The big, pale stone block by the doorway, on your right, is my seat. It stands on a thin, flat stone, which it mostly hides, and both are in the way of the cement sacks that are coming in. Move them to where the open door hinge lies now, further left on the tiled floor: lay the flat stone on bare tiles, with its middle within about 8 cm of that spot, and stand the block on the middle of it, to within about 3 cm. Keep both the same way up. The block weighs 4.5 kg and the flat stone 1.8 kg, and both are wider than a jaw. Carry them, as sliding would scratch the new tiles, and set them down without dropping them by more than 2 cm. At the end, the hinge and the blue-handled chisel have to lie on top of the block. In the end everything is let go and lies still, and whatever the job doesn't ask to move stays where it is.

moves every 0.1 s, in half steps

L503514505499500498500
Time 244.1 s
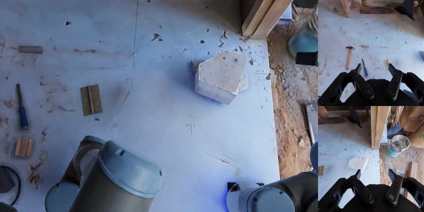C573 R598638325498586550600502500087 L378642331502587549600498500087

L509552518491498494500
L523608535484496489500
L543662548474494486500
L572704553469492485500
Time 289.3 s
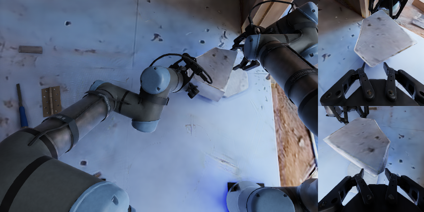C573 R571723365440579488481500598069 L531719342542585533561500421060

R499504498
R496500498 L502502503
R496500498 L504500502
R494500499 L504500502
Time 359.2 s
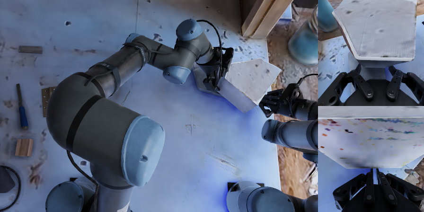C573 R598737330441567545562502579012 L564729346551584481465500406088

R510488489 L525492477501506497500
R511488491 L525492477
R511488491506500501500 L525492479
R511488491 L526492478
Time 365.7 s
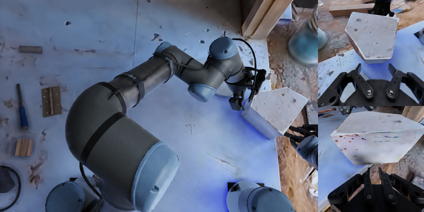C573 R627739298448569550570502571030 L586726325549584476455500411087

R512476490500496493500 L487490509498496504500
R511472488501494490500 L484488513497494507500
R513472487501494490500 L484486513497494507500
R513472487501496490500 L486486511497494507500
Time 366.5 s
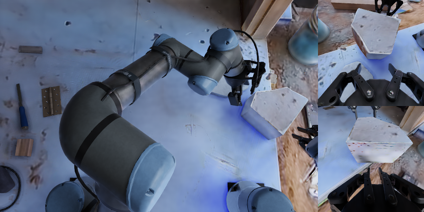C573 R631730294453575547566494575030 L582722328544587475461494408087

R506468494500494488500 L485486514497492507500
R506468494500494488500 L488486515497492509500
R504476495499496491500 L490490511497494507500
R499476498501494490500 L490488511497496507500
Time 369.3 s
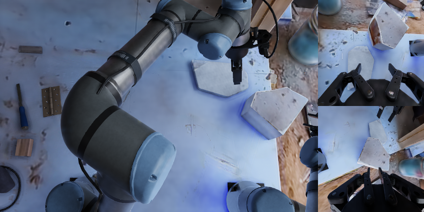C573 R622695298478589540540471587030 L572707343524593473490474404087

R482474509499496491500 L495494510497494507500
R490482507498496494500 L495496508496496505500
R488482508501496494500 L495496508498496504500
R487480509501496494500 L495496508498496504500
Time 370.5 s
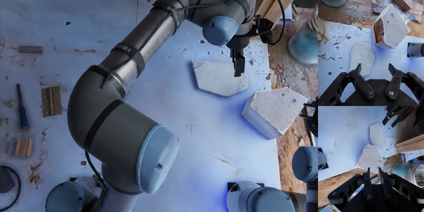C573 R614683303488591539529466589030 L570702348518594470501470405087

R480476513500496493500 L495494510497494507500
R479478511499496491500 L496494512497494507500
R480476510499496491500 L495494510497496507500
R479478511500496493500 L496496512497496507500
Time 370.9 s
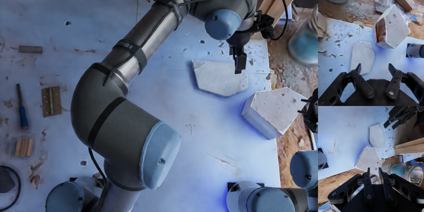C573 R610679305491592539525465590030 L569700350516594469505468405087

R479478511500494493500 L497494509497496507500
R477478512500496493500 L497494509496496505500
R477478512500496493500 L497494509496496505500
R478478514500496493500 L495496510496494505500
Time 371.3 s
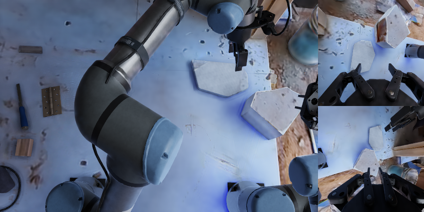C573 R606675307494592539521463591030 L568698351514594468508467406087

R478478514500496493500 L497496509499494506500
R478478514500496493500 L495496510499494506500
R477480512500496493500 L497496509499496506500
R477480512500496493500 L497496509496496505500
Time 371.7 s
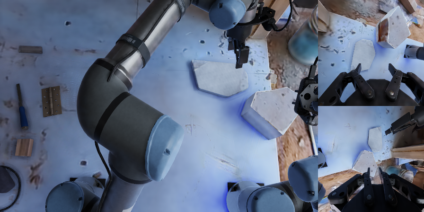C573 R603671309497592539518463591030 L568697353512594468512466407087

R477480512500496493500 L497496509496496505500
R479482511500496493500 L497496509496496505500
R480484510501496494500 L498496508499496506500
R485488507 L497498507
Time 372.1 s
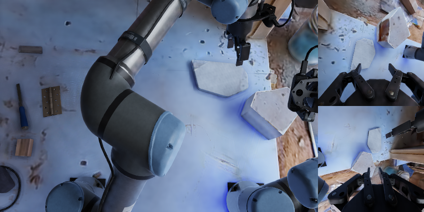C573 R599668311500592539514462591030 L567695354510594466515465408087

R487490509501498497500 L499500506
R488490508 L498500504498500501500
R487490509 L499500506497498502500
R487492506499500498500 L498500504
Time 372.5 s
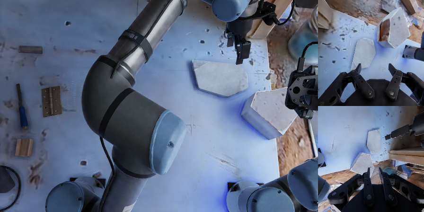C573 R597666313501592539513461591030 L567694355509594466517465408087

R487492506 L499500506
R487494506500498496500
R492494505 L499500506499500503500
R492496505
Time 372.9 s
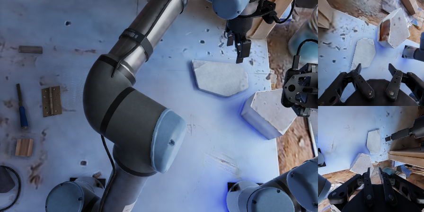C573 R595664314503592539511461591030 L567694356509593466517464408087

R493494504 L499502503
R492496505 L500502500
R493496504 L499500503498498501500
R493498504499500498500
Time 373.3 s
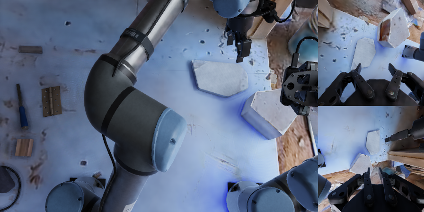C573 R594663314503592539511461591030 L567693356508593465518464408087

R495498503
R495498503
R495498503 L499502503
R495498503499498498500
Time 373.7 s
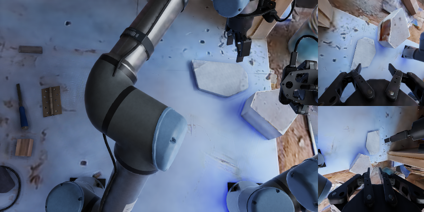C573 R593663315503592539511461591030 L567693356508593465518464409087

R495498503
R495498503
R495498503 L498498501501498502500
R495498503
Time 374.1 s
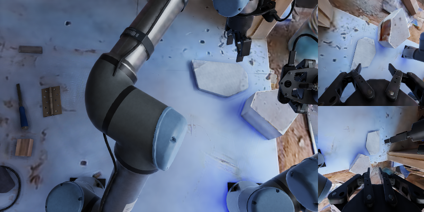C573 R592662315503592539510461592030 L567693357508593465519464409087

R495498503
R495498503 L501496502
R497498502501500497500 L501496502
hold
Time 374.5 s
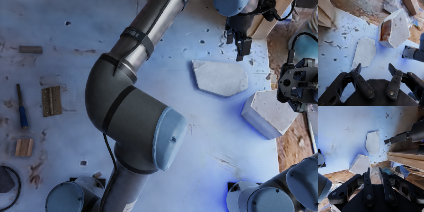C573 R592662316504592539510461591030 L567693357508594466519465408087

hold
hold
hold
L511544517
L531642552
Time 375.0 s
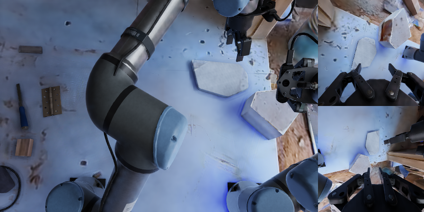C573 R592662316504592539510461591030 L568697359508593465520465409087

L548734578498502501500
L541722567
L520624535
L505534508
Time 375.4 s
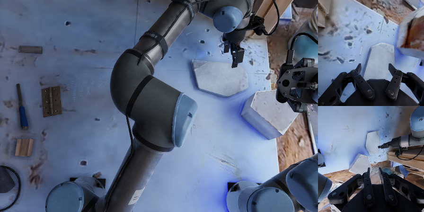C573 R592662316505592539510461591030 L573729368507593464519464409087

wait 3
R494506506
R482522521
R466544543
R449568561
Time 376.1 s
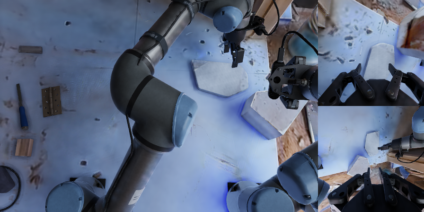C573 R588667320505592539510461591030 L574729368507593465519464409087

R435590573
R426610574
R424626570
R424636559
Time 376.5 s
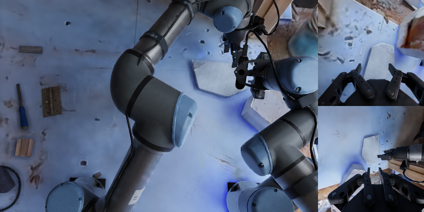C573 R575687333505592539510461591030 L574729368507593465519464409087

R428644547
R432644532
R445638519
R454626506
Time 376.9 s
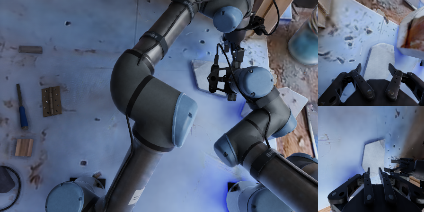C573 R563712339505592539510461591030 L574729368507593465519464409087

R467610497
R475590490
R485564491
R490538492
